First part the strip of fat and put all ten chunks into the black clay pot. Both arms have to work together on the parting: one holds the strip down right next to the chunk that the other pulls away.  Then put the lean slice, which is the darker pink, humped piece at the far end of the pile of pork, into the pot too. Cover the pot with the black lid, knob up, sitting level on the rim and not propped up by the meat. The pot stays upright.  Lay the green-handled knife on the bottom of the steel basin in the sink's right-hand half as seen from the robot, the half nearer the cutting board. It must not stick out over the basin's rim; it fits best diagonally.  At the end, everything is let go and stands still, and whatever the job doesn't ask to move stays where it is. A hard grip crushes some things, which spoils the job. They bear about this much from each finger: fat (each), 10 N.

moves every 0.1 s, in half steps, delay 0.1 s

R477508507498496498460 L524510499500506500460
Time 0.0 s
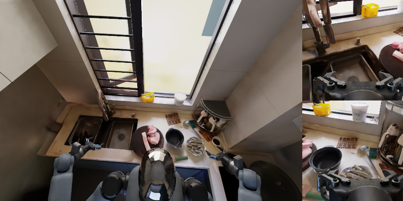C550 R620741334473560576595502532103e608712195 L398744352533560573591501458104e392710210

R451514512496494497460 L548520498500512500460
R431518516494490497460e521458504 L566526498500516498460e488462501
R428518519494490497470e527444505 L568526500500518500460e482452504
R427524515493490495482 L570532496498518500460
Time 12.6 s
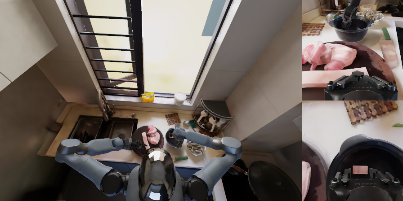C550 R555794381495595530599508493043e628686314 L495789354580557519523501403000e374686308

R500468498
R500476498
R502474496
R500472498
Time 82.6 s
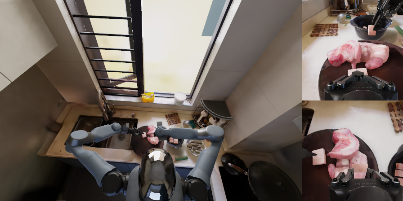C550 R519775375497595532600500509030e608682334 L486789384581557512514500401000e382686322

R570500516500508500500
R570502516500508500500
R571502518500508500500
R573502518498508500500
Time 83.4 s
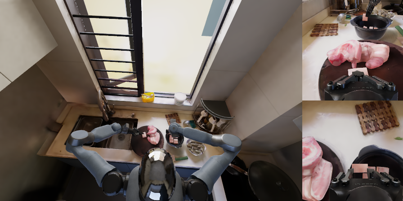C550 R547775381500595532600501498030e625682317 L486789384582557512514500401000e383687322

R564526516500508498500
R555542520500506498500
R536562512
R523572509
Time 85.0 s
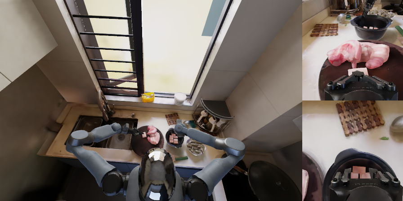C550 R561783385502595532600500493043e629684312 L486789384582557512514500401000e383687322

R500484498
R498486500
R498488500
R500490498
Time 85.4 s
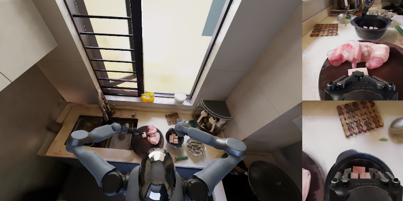C550 R561781385502595532600500493043e630683311 L486789384582557512514500401000e383687322

R500488498
R500490498
R500490500
R500494500
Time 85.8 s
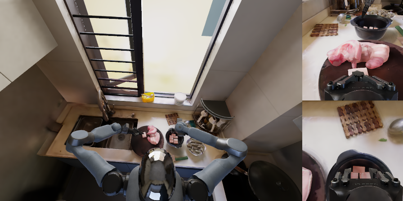C550 R561778385502595532600500493043e630683311 L486789384582557512514500401000e383687322

hold
hold
hold
R475500497500498500500
R451500496500494500500
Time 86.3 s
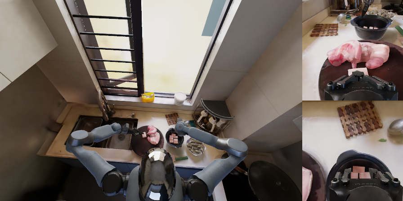C550 R560778385502595532600500493043e629682311 L486789384582557512514500401000e383687322

R429500494500492502500
R429500492500492500500
R427500493500490500500
R427500493500490500500
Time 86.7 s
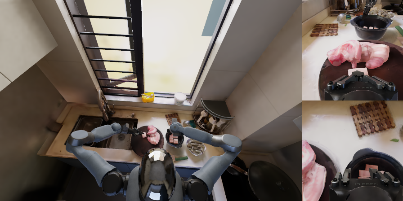C550 R548777384500595532600500498043e624682318 L486789384582557512514500401000e383687322

R429500492500492500500
R429500492502492500500
R429500494502492502500
R429502492500492502500
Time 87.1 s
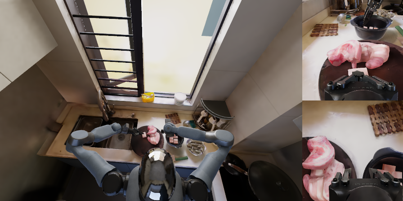C550 R533777382498595533600500504043e616682327 L486789384582557512514500401000e383687322

R429500494500492500500
R429500496500492500500
R429500496500492500500
R431500494500492500500
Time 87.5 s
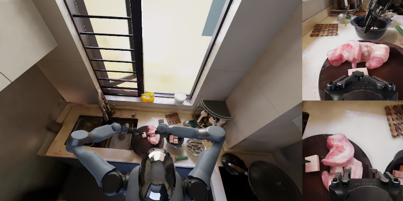C550 R519777381496595532599501510043e607683334 L486789384582557512514500401000e383687322

R429500494500492500500
R429500494502492500500
R429502496502492500500
R429502494500492500500
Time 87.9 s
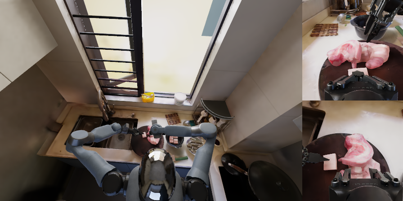C550 R505777379494594532599500517043e596684341 L486789384582557512514500401000e383687322

R429502496500492502500
R431504496500492502500e448520520
R460504499e469520512
R468516500500496500500
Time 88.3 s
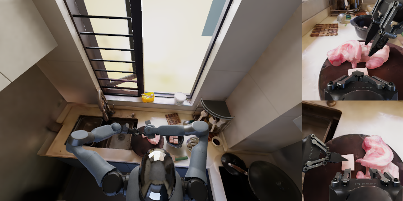C550 R492777378492594532598501522043e586686345 L486789384582557512514500401000e383687322

R470524502
R467528494500496500500
R480520498
R490520501
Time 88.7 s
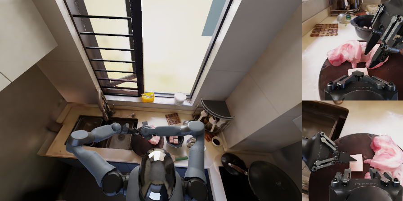C550 R487781377491594532597501525043e581689347 L486789384582557512514500401000e383687322

R492520501
R496522498
R494518501
R496516500
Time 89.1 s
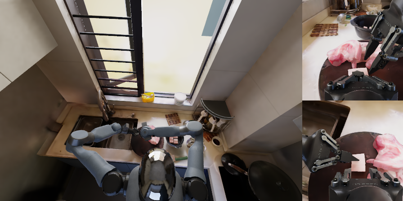C550 R485784377491594532597501525043e579691347 L486789384582557512514500401000e383687322

R496514500
R496514500
R496512500
R496512500
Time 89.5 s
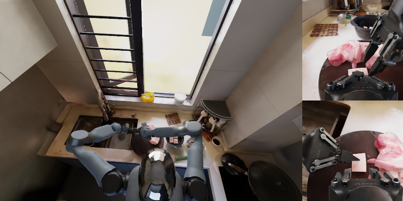C550 R485786377491594532597501525043e579692347 L486789384582557512514500401000e383687322

R496508500
R498506500
hold
hold
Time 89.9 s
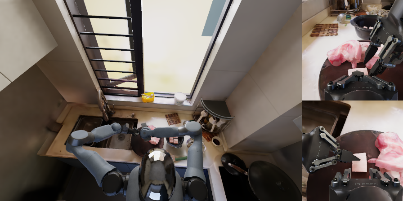C550 R485787377491594532597501524043e578693347 L486789384582557512514500401000e383687322

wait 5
R498518502 L500510502
R497538506 L502520502
R500530504500502498495 L500516500
R502510502500502500495 L498506500
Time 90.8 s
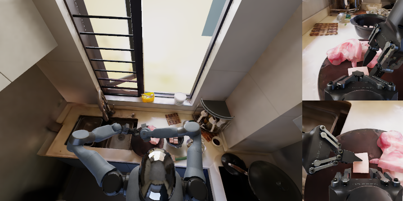C550 R484792378491594532597501524043e577695348 L486791384582556512514500401000e383687323

R500498500500500500494
R500498500500500500494
R500498502500500500494
R502498500500500500494
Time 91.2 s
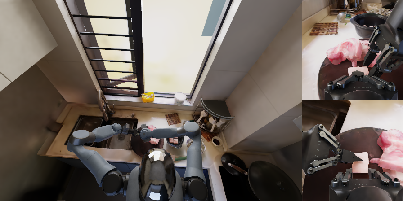C550 R484793378491594532597501524036e577695348 L486791384582556512514500401000e384688323

R500498500500500500494
hold
hold
hold
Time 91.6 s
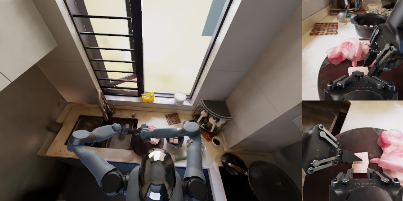C550 R484793378491594532597501524031e577695348 L486791384582556512514500401000e384688323

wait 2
R503498488
R505496473
R503480471
R502470482
R499468492
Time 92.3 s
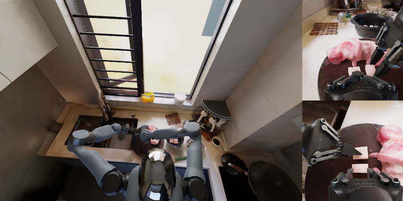C550 R485790374492594532597500524031e578694347 L486791384582556512514500401000e383688323

R501482494
R500486496
R502484498
R500484500
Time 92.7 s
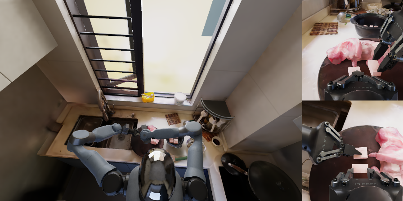C550 R485786373492594532597500524031e579692347 L486791384582556512514500401000e383688323

R500488500
R500490500
R502490500
R502490500
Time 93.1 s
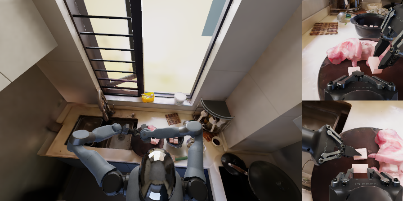C550 R485784373491594532597501524031e579691347 L486791384582556512514500401000e383688323

R500490498
R500494498
hold
hold
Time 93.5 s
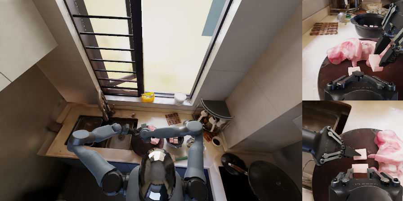C550 R485782373491594532597501524031e580690347 L486791384582556512514500401000e383688323

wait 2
R516478500500504500500 L500486502500498500500
R532456500500508502500 L498474504500494500500
R549460506500510504500 L499476508
R563480507500510502500 L503486508
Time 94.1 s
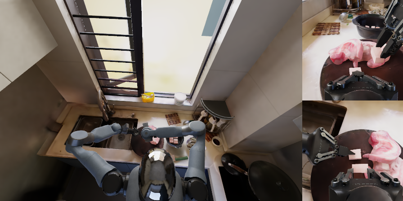C550 R489777373492594532598501521031e584688346 L485789385581557514516500401000e382687321

R571496508498510502500 L501494510
R571498508498508502500 L499496512500498500500
R573502507498508502500 L499498510
R571502508500508502500 L499502508
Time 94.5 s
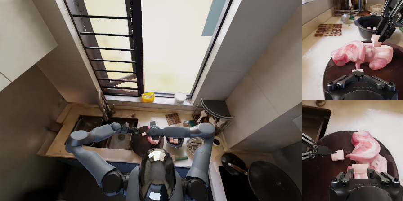C550 R504775375493594532599503514031e597686340 L485788386581557514517500401000e382686321

R572502510500508500500 L501504506
R572502510500508500500 L502506502
R570500510500508502500 L504502500
R572502510498508502500
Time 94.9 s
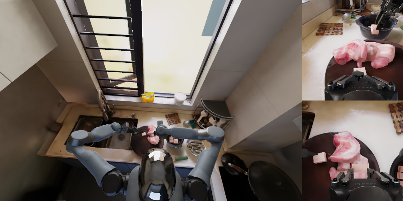C550 R518775377494594532600504508031e609685333 L484789387581557515518500402000e383687322

R572500510498508502500 L504498502
R574500511500508502500 L504498502
R572502510500508502500 L504498500
R572502510500508502500
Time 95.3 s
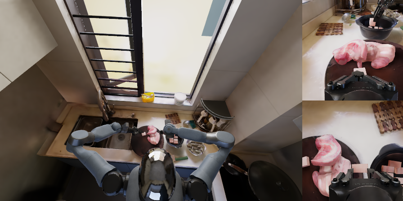C550 R533775379494594532600506502031e620685324 L484789387581557515517500402000e383687322

R572502510500508500500
R574502509500508500500
R568516512498510502500
R564530514498510502500
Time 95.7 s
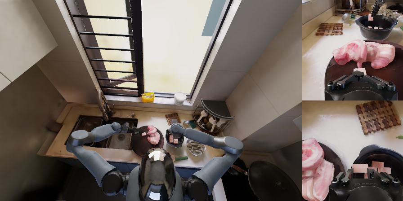C550 R547776381495594532600507496031e627685315 L485789387581557515517500402000e383687322

R546552513500506500500
R529568511
R513572505
R505570507
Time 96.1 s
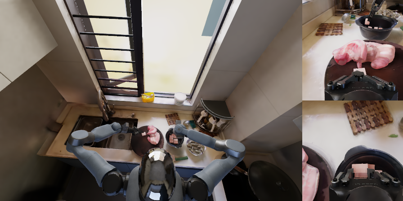C550 R555786384495594533599507493031e630688311 L485789387581557515517500402000e383687322

R498544504498500500513
R502522500498500500513
R500480498500500500510
R499458494e505472493
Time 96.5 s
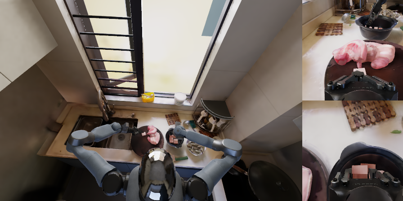C550 R556792384496595532599507493042e629691312 L485789387581557515517500402000e383687322

R498450498e507470491
R500472498
R502480496
R500478496
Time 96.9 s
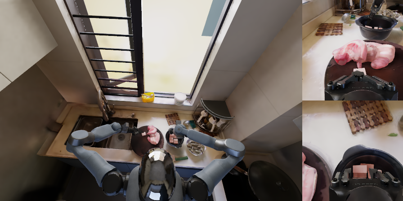C550 R555785384496595532599507493044e630687311 L485789387581557515517500402000e383687322

R500476500
R500480498
R500484498
R498486498
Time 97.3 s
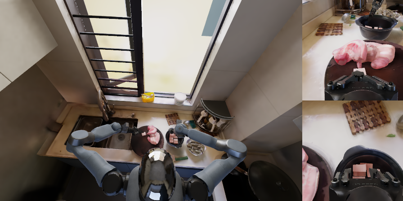C550 R556781383496595532599507493044e631685310 L485789387581557515517500402000e383687322

R500490498
R500490498
R500490500
R500488500
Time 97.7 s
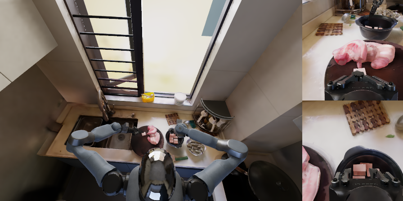C550 R556779383496595532599507493044e631684309 L485789387581557515517500402000e383687322

R500494500
hold
hold
hold
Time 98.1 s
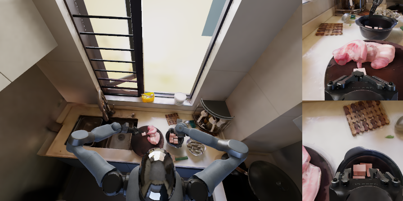C550 R556778383496595532599507493044e631684310 L485789387581557515517500402000e383687322

R474500499500496500500
R447498498502492500500
R427498499502490500500
R425500499500490498500
R425500499500490498500
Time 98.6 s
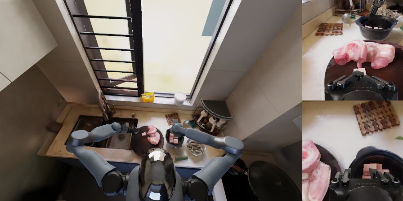C550 R546778382495594532600507498044e626684316 L485789387581557515517500402000e383687322

R428498503502490498500
R428500501500490498500
R426500501500490498500
R428498503502492500500e453514544
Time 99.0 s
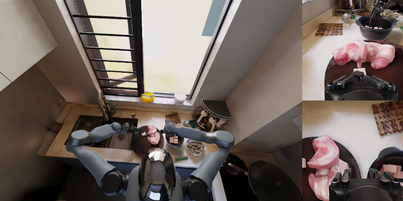C550 R531777382494595532600505505044e617684326 L485789387581557515517500402000e383687322

R428498501502490500500e450516540
R426500501500490498500
R426500503502490498500
R426500503502490498500
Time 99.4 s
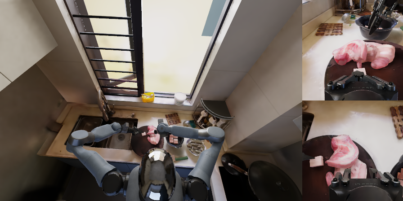C550 R516777382492594532599504513044e607686335 L485789387581557515517500402000e383687322

R430500502502488498500
R426500503500488498500
R428500501500490498500
R428500501502490498500
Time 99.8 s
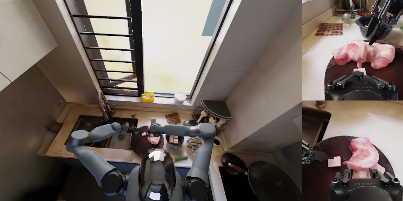C550 R501777382491594532598502521044e595686341 L485789387581557515517500402000e383687322

R430502502502490500500
R456504501500494500500
R466514504500496500500
R466522502500494498500
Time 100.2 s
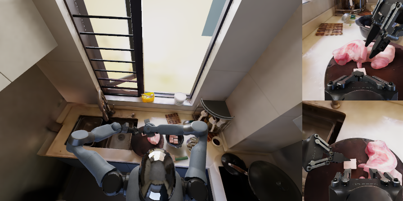C550 R490777382490594532597501526044e585687346 L485789387581557515517500402000e383687322

R464526498500494498500e467528510
R480518500e482524504
R488518501
R492518503
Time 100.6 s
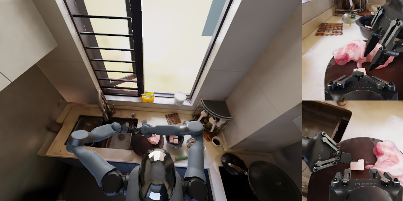C550 R485782381490594532596501529044e580691347 L485789387581557515517500402000e383687322

R492520501
R496518500
R496514500
R496514500
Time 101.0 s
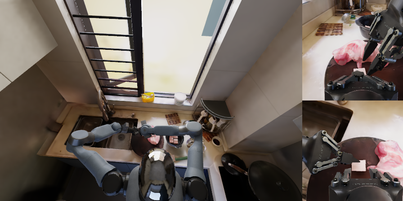C550 R484784382490594532596500529044e579693347 L485789387581557515517500402000e383687322

R496514500
R496514500
R496512500
R496508500
